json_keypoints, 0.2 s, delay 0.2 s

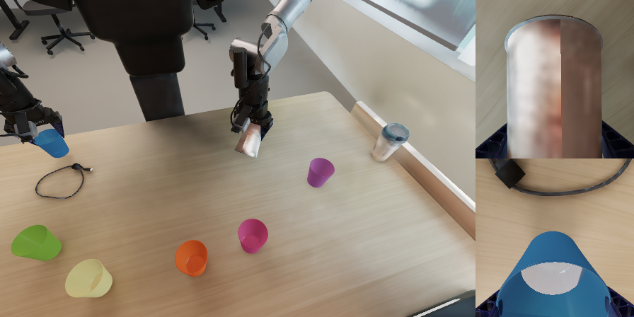R 162 -392 89, 0 0 -100, 21 -98 0, 78. L 322 286 88, 9 1 -100, -72 -69 -7, 68. Camera 852 62 645, -61 20 -77, 28 96 2
{"right": {"points": [161.5, -392.1, 208.9, 151.3, -344.7, 88.8, 172.3, -440.1, 89.1]}, "left": {"points": [311.2, 285.1, 207.8, 290.4, 255.5, 85.1, 353.9, 316.6, 91.4]}}

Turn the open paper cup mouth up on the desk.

{"right": {"points": [157.8, -392.4, 190.3, 147.5, -344.7, 70.2, 168.2, -440.2, 70.3]}, "left": {"points": [288.3, 261.6, 197.1, 294.0, 207.4, 81.9, 353.1, 269.1, 87.6]}}
